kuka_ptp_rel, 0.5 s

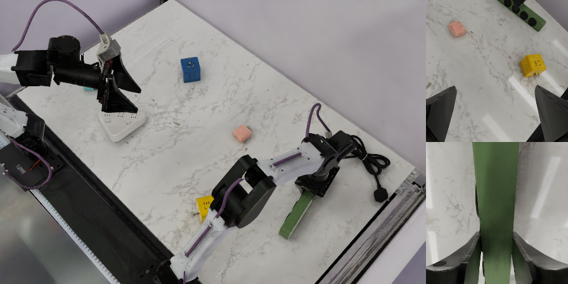R joints -9 130 108 -53 -4 -18, 469 -373 40, 28 4 -96, 18 -98 1, 32. L joints -40 52 48 -10 6 -15, 236 68 277, 66 -71 -25, -65 -70 28, 86. Camera -149 -602 1175, 40 40 -83, 71 -70 0

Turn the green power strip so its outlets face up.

R: PTP_REL {A1 0.17, A2 -0.49, A3 4.85, A4 -6.63, A5 0.34, A6 1.84}
R: GRIP(0.0)
